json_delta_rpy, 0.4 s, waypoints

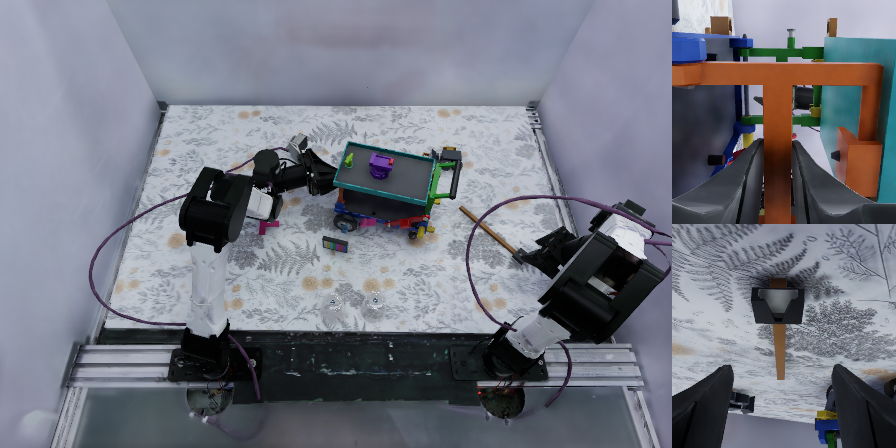R 234 -420 66, 21 16 -96, -65 76 -1, 56. L 419 24 118, 32 -95 0, 0 0 100, 14. Camera -194 36 937, 50 1 -86, 0 -100 -1

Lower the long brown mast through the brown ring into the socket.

{"right": {"position": {"x": 3.1, "y": 0.0, "z": -5.7}, "rotation": {"roll": 0.2, "pitch": 1.2, "yaw": -0.7}, "grip": 0.61}, "left": {"position": {"x": -1.2, "y": -1.9, "z": 0.1}, "rotation": {"roll": 0.1, "pitch": 0.2, "yaw": 0.2}, "grip": 0.00}}
